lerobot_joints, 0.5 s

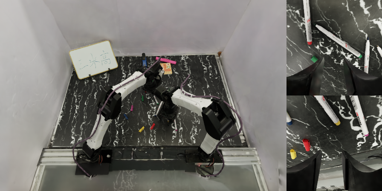R joints 40 98 67 -63 0 66, 184 -104 57, -4 -3 -100, -44 -90 5, 38. L joints -41 133 119 -56 -2 -8, 385 -24 60, 29 -20 -94, -53 -85 2, 36. Camera -170 0 954, 51 3 -86, 0 -100 -3
{"right_j1.pos": 40.3, "right_j2.pos": 97.9, "right_j3.pos": 67.4, "right_j4.pos": -62.9, "right_j5.pos": -0.4, "right_j6.pos": 66.2, "right_grip.pos": 44, "left_j1.pos": -40.9, "left_j2.pos": 133.4, "left_j3.pos": 119.2, "left_j4.pos": -56.0, "left_j5.pos": -2.1, "left_j6.pos": -8.5, "left_grip.pos": 41}

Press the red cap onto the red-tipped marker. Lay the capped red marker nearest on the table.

{"right_j1.pos": 47.3, "right_j2.pos": 105.1, "right_j3.pos": 75.7, "right_j4.pos": -61.6, "right_j5.pos": -0.4, "right_j6.pos": 77.1, "right_grip.pos": 44, "left_j1.pos": -35.0, "left_j2.pos": 142.1, "left_j3.pos": 133.8, "left_j4.pos": -49.6, "left_j5.pos": 0.9, "left_j6.pos": 2.6, "left_grip.pos": 41}
